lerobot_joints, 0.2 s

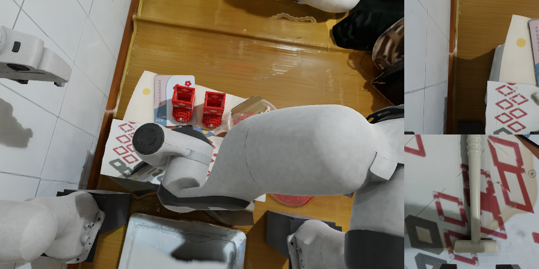R joints 45 28 22 -125 -20 150 84, 207 110 75, -1 -1 -100, 67 -74 0, 27. L joints 1 -39 1 -158 0 120 45, 331 408 313, 2 -1 -100, 3 -100 1, 78. Camera 114 -10 806, 25 3 -97, 11 -99 0
{"right_j1.pos": 44.6, "right_j2.pos": 27.9, "right_j3.pos": 22.1, "right_j4.pos": -125.5, "right_j5.pos": -20.1, "right_j6.pos": 149.6, "right_j7.pos": 84.4, "right_grip.pos": 34, "left_j1.pos": 1.0, "left_j2.pos": -39.4, "left_j3.pos": 0.5, "left_j4.pos": -158.2, "left_j5.pos": -0.3, "left_j6.pos": 120.0, "left_j7.pos": 44.7, "left_grip.pos": 100}

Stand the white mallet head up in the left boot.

{"right_j1.pos": 44.6, "right_j2.pos": 27.6, "right_j3.pos": 22.2, "right_j4.pos": -126.0, "right_j5.pos": -20.0, "right_j6.pos": 149.8, "right_j7.pos": 84.5, "right_grip.pos": 36, "left_j1.pos": 1.0, "left_j2.pos": -39.4, "left_j3.pos": 0.5, "left_j4.pos": -158.2, "left_j5.pos": -0.3, "left_j6.pos": 120.0, "left_j7.pos": 44.7, "left_grip.pos": 100}
